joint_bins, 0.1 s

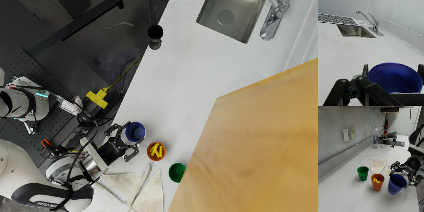R joints 24 11 -23 -146 98 96 13, 439 261 142, 13 98 -12, 97 -11 20, 79. Camera 480 344 966, -5 5 -100, 74 68 0

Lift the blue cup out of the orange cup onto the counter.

125 135 131 130 130 126 124 111
